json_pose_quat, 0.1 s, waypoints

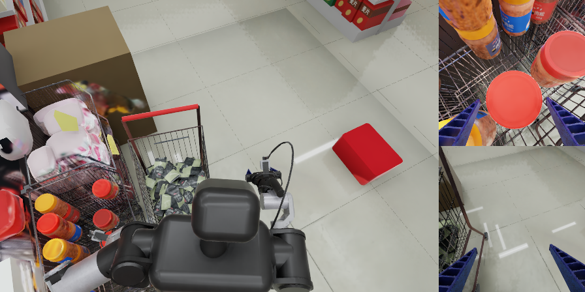R 442 -210 237, 80 14 -58, 18 -98 0, 103. L 85 481 138, 7 64 -76, 99 -12 -1, 97. Camera -95 -5 1421, 49 0 -87, 4 -100 2
{"right": {"position": [0.442, -0.210, 0.237], "rotation": [0.041, -0.885, -0.078, -0.458], "gripper": 0.103}, "left": {"position": [0.085, 0.481, 0.138], "rotation": [0.232, -0.702, -0.623, -0.256], "gripper": 0.097}}

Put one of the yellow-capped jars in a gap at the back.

{"left": {"position": [0.068, 0.519, 0.218], "rotation": [0.230, -0.700, -0.626, -0.255]}}
